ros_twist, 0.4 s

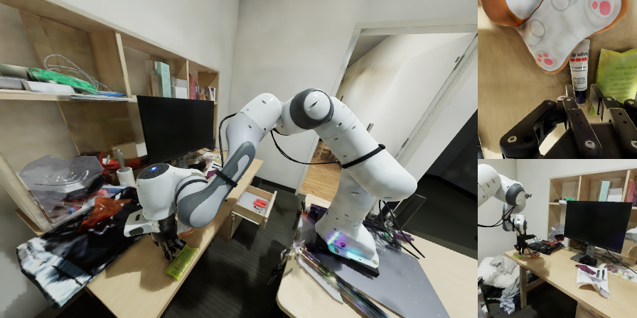R 494 457 24, -1 -2 -100, -97 -24 2, 27. Camera 180 600 554, 46 -79 -42, -83 -54 12

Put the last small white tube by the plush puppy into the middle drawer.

twist: {linear: {x: 0.014, y: 0.004, z: -0.014}, angular: {x: 0.00, y: 0.01, z: -0.18}}
gripper: {position: 0.027}
